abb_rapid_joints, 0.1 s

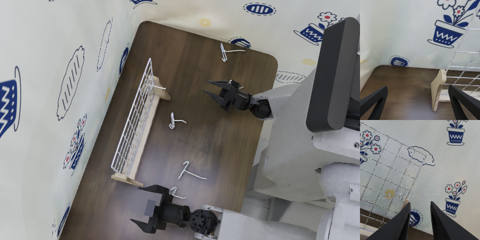R joints 36 -15 16 102 38 33 -45, 344 -168 243, 91 4 40, -14 -90 41, 30. L joints -30 3 4 -125 5 27 0, 445 260 278, 92 3 -38, 4 -100 2, 89. Camera 311 264 1431, 7 -24 -97, -96 -28 0
T_ROB_R: MoveAbsJ [36.4,-14.5,15.6,102.3,37.7,32.7,-44.5], vmax, fine, tool0;
T_ROB_R: g_MoveTo 29.9;
T_ROB_L: MoveAbsJ [-30.5,2.6,3.5,-125.1,5.1,26.9,0.0], vmax, fine, tool0;
T_ROB_L: g_MoveTo 89.3;

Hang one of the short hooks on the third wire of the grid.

T_ROB_R: MoveAbsJ [36.0,-13.5,12.5,97.9,51.7,36.3,-50.5], vmax, fine, tool0;
T_ROB_R: g_MoveTo 30.4;
T_ROB_L: MoveAbsJ [-30.3,2.6,3.5,-125.2,5.1,27.1,-0.1], vmax, fine, tool0;
T_ROB_L: g_MoveTo 89.1;
